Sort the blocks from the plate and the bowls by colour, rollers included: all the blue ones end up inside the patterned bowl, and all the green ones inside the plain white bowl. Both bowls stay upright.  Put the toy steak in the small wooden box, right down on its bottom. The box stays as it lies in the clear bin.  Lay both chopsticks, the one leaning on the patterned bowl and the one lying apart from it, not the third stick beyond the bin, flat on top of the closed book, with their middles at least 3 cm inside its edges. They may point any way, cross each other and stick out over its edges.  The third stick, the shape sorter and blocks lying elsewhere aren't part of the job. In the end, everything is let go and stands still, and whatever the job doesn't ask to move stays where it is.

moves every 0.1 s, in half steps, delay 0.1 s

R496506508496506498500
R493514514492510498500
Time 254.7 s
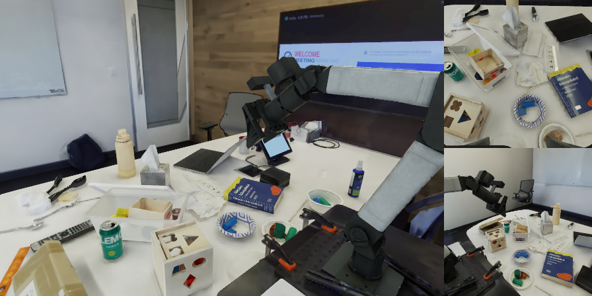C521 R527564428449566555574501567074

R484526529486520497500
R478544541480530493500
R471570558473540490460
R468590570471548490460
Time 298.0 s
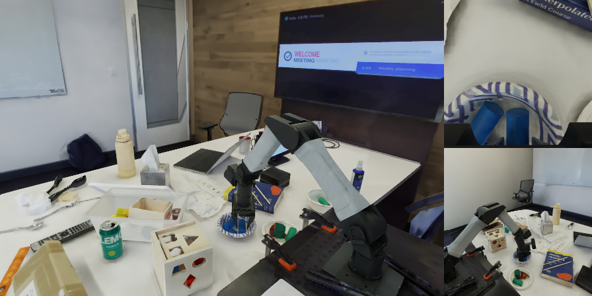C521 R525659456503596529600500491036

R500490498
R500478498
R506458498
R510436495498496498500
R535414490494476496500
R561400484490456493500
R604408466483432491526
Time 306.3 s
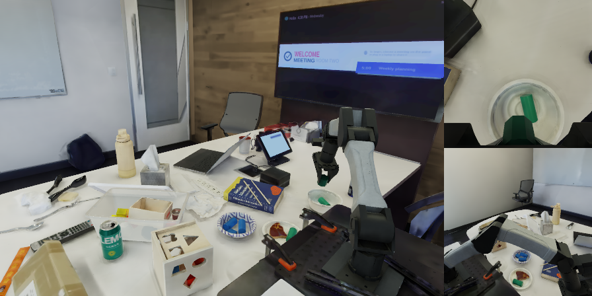C521 R616632498505593537600498491035

R490616501488502505490
R492596502494500504490
R492578504
R491564509
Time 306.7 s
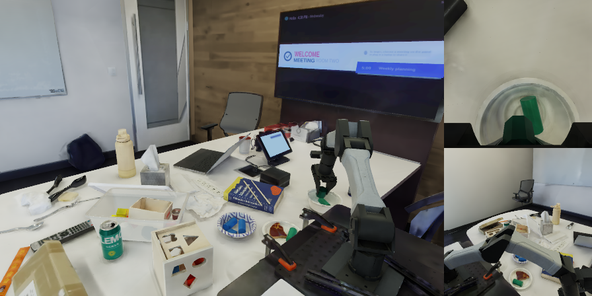C521 R616645498504595532599499490035

R491558511
R488560505
R488562501
R488556499
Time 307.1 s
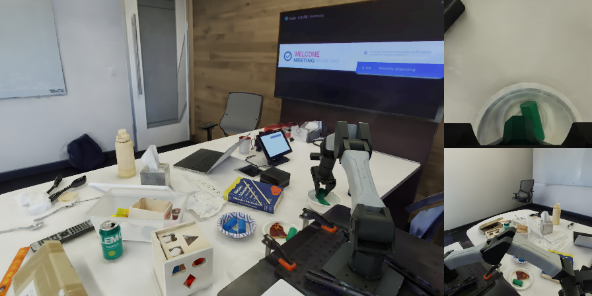C521 R617648499504594534599499490035

R488550497
R488544497498500502514
R488542499498500502512
R486542497496500502512
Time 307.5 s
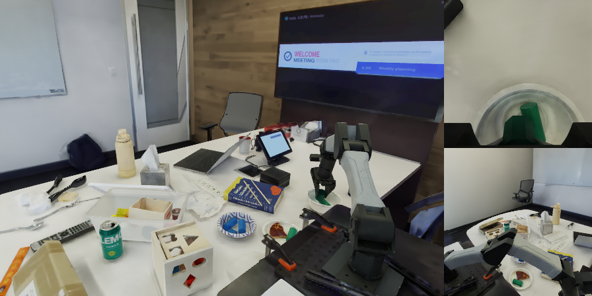C521 R617649500504594534599499490041

R488542495
R490538493
R492526496
R494510502
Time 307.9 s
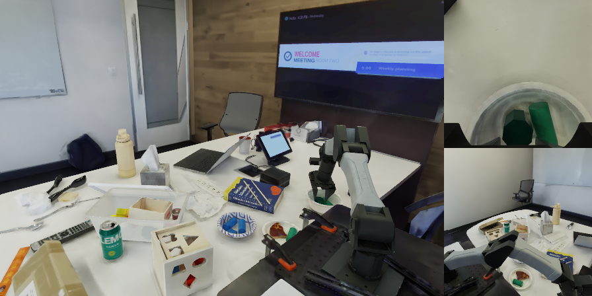C521 R616654498504595532599500489046

R494498504
R496494506
R496494506
R498494502
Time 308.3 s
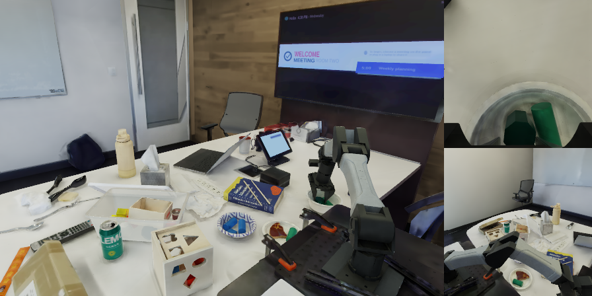C521 R616655498504595532599500489046

R500494502
R502496500
R502496500
R502496500
hold
R502496500
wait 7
R500486500
R500476500
R498456498
R498436496
R485408477496486496500
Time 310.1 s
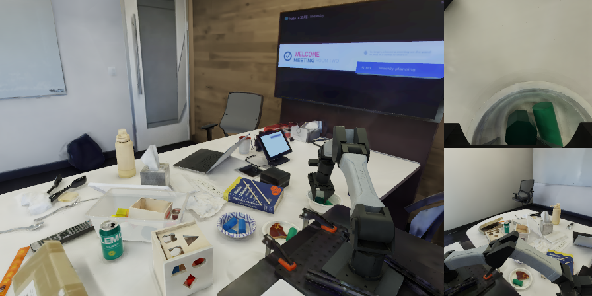C521 R615654498503595531599500490046

R471390460494474494500
R447394425483454491528
R426410400477440489528
R406450379473428488516
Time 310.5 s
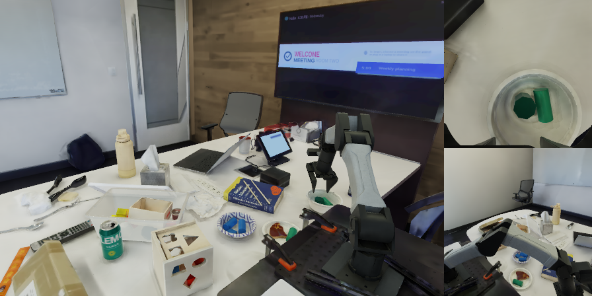C521 R611638493502595530600497501067

R398482364469422488500
R399514364471420488500
R404530376477420487500
R409538389483422489500
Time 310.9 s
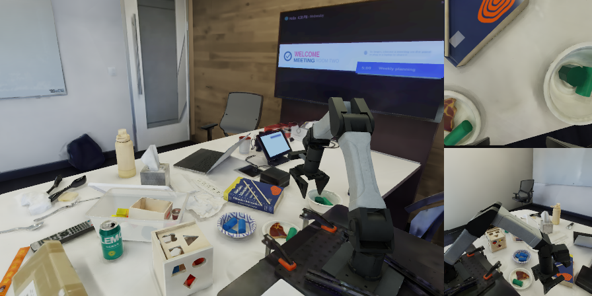C521 R593635472497599514592497539074

R410540405490424493500
R421536429496430494500
R432532442500436494500
R450528461504448496500
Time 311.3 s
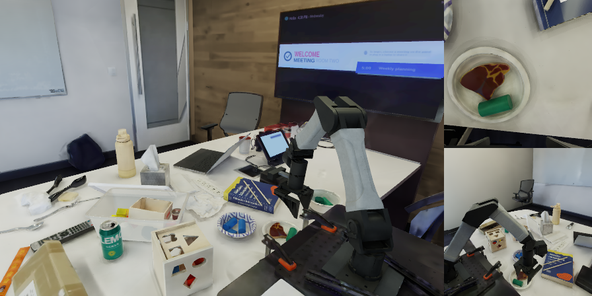C521 R577642452496600500571502570074

R462526472504456498500
R477526487506470498500
R488526495508480498500
R496526500506488498500
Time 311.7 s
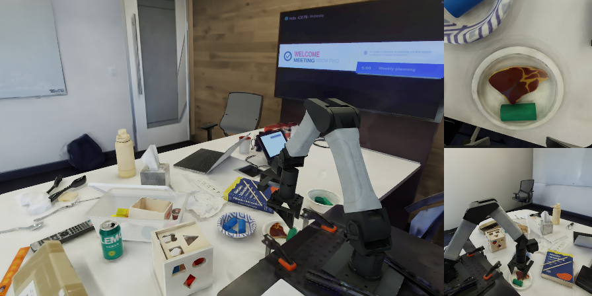C521 R570647446496600499555503583074

R502528500504492498500
R504528500502496498500
R506532494
R507530488496496496500
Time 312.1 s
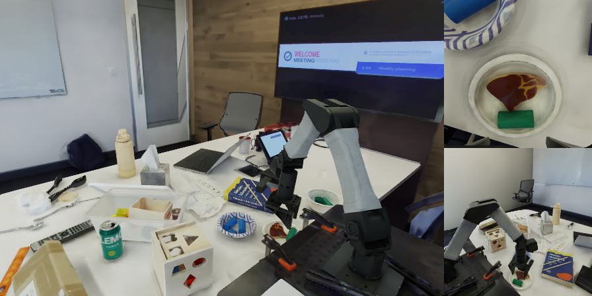C521 R569648448495600503553500585074

R507526484496496494500
R507522484496496494500
R507520484496496494500
R509520481496496494500
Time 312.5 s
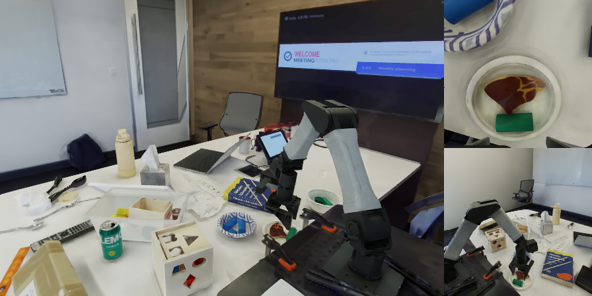C521 R569649449495600503553500585074

R509520481494496494500
R507516482494498496500
R505510490
R502502496
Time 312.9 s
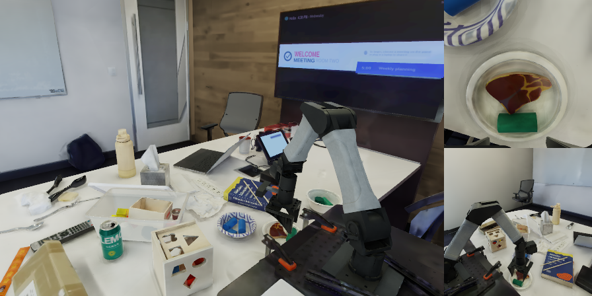C521 R570652447497600501552501585074

hold
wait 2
R500508502500496500500
R500518504500492500500
R500530502500490500500
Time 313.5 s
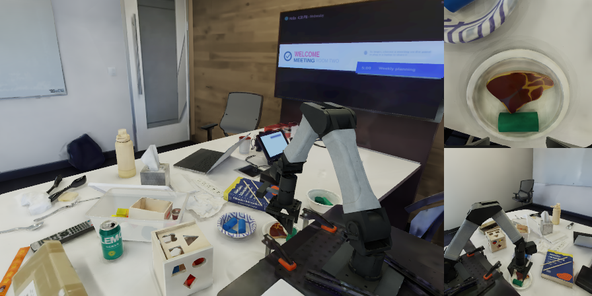C521 R570652446497600501551501586074

R498538504502492500500
R498536504502494500500
R498532506
R498526506
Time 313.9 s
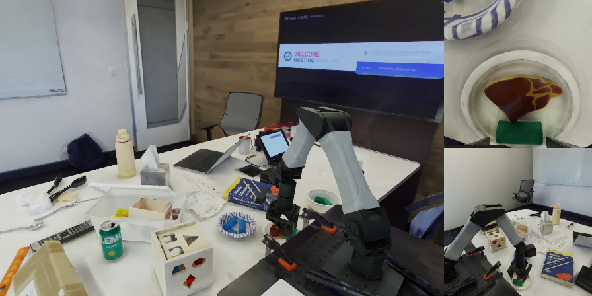C521 R570658446498600500548501588074

R498520508
R498512508
R496506508
R496506508
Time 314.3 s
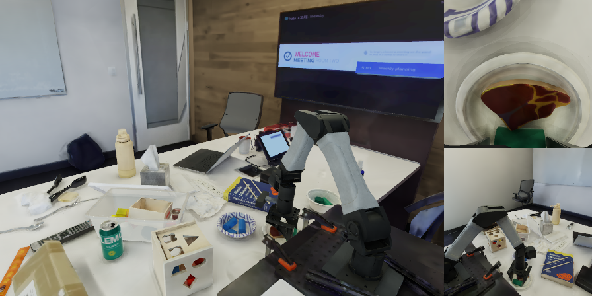C521 R570660446498600499547502588074

R496506508
R496506508
R496506508
R496506508
R496504508
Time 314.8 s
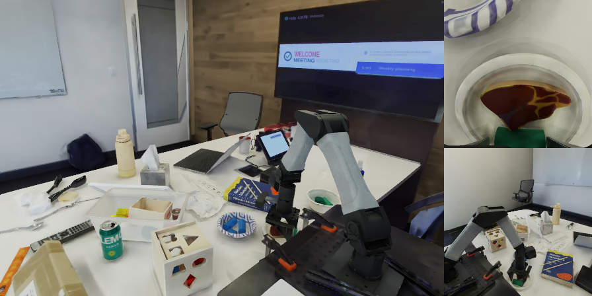C521 R571661446498600499547501588074

R496504508
R496504508
R496504508504500502460
R496504508504500504460
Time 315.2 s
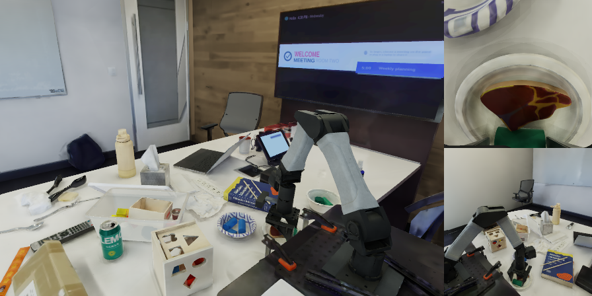C521 R570661446498600500547501588067

R498500504502500502460
R500500502500502502460
R500500500500502502460
R500500500500502502460
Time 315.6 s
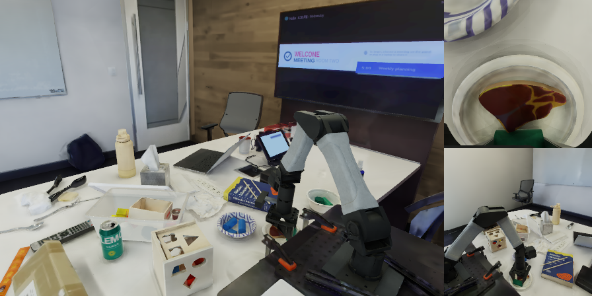C521 R570661447498600502547499588057

R500492498
R500486498
R500486496
R500486496
R500486496
R498486496
R498486496
R498486496
R500486496
R500488498
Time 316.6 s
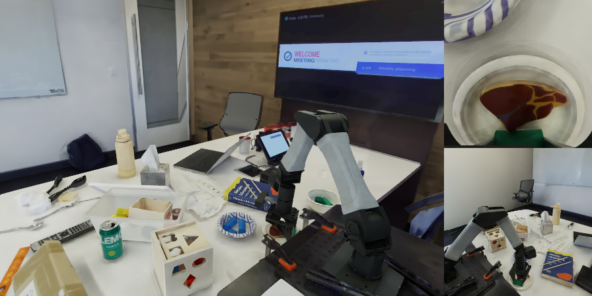C521 R570661447498600502547500588057

R500488500
R502492500
R504496500
hold
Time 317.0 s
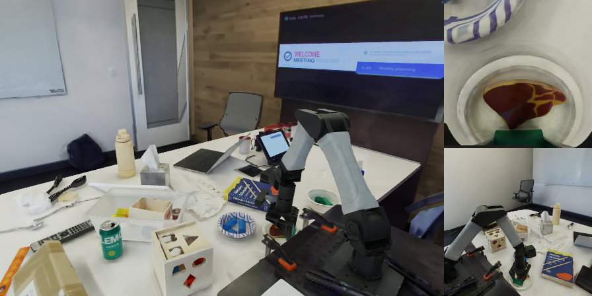C521 R570660446497600501547500588057

hold
hold
hold
R500500504
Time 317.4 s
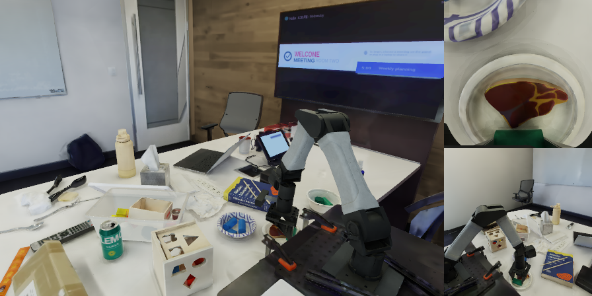C521 R570660446497600501547501588057

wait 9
R498490502
R500480502
R505464510500506500490
R511448515502510500490
R533440540504532500490
R556436559506552502490
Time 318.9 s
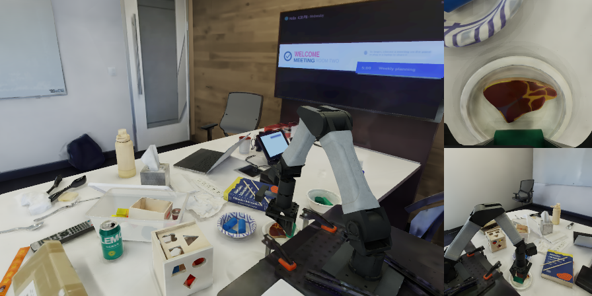C521 R570655449497600503549499587057

R579432579508572502490
R587430587508582504490
R591436581508586504490
R589448573504588506490
